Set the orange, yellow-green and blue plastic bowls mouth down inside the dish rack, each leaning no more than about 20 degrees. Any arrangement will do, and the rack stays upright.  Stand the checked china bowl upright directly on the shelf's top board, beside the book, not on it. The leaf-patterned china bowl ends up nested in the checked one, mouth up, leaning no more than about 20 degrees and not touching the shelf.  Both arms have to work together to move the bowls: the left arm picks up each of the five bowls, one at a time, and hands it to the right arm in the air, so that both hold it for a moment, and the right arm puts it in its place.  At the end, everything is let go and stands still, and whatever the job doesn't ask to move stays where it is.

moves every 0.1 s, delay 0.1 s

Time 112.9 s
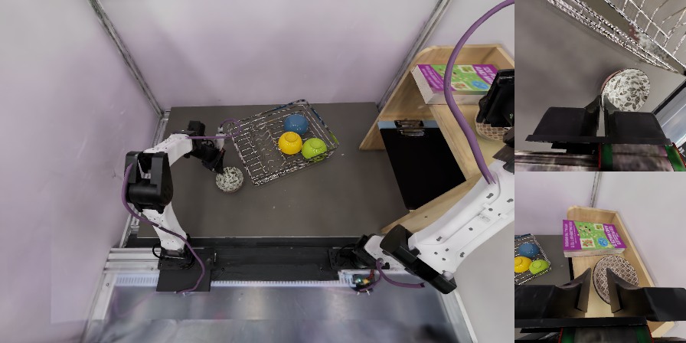C561 R620585343532524591592471475032 L455703366553584512568467434005

R485492501498498502500 L489441498505500496496
R480498501497496501500 L494437496506500495496
R475503502496495500500 L499438491504501493496
R472505503496493499500 L502441489503501492496
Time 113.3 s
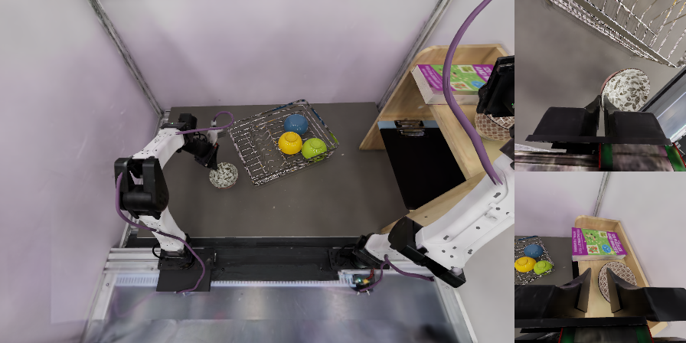C561 R614581344527525593593469481032 L451690365552584515568469434005

R469507502497491496500 L508437491503500489496
R468509502497491493500 L515435491504500487496
R468511501497490492500 L519436492504500486496
R467510502499489490500 L526437494504500485496
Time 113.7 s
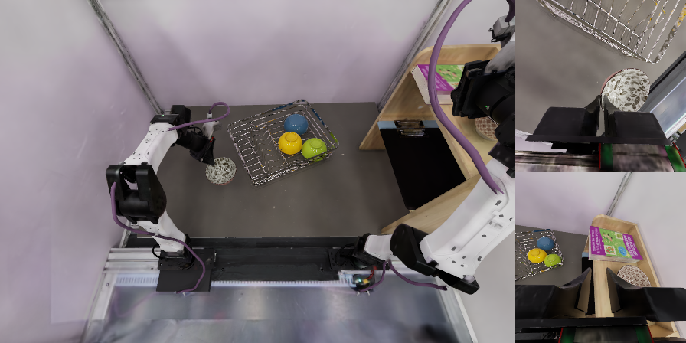C561 R601585346514530595594466497032 L451678364555582517567468433005

R470511504500489490500 L533439495504499485496
R472513506500490490500 L535443496503499485496
R472514507501489490500 L542447498503500485496
R472515508502489490500 L545448501504499484496
